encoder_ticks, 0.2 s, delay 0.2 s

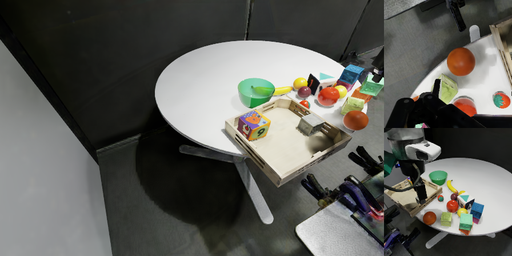R joints -8 -15 -19 -155 -6 139 2, 349 -167 210, -3 4 -100, 40 92 2, 88. Camera 145 538 554, 66 -25 -71, -42 -90 -8
1956,1883,1836,283,1985,3631,2076,88

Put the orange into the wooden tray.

1957,2003,1841,273,2024,3774,2188,88
